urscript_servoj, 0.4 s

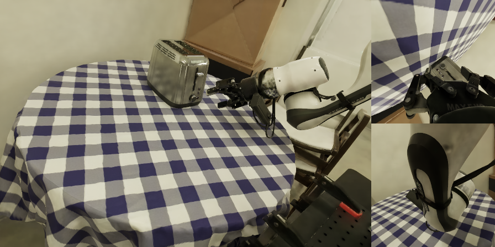R joints -70 72 38 -98 -127 200 94, 610 -138 80, 67 41 -62, 11 77 63, 88. Camera 177 417 426, 57 -60 -56, -60 -77 22
servoj([-1.2291, 1.2630, 0.6592, -1.7064, -2.2204, 3.4875, 1.6409])
rq_move(0)

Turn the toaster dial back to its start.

halt
